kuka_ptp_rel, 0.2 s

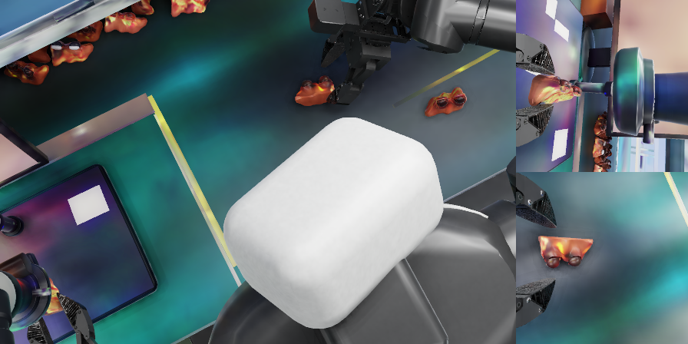R joints -34 -61 56 -113 -30 52 42, 345 -203 36, -1 43 -90, 92 -36 -18, 67. L joints 62 21 7 -101 27 -40 0, 207 395 86, 97 8 -23, 8 -100 1, 38. Camera 95 66 1165, 14 -7 -99, -46 -89 0

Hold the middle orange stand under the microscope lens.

R: PTP_REL {A1 0.46, A2 1.53, A3 0.77, A4 1.58, A5 0.96, A6 -0.74, A7 -0.58}
R: GRIP(68.6)
L: GRIP(0.0)
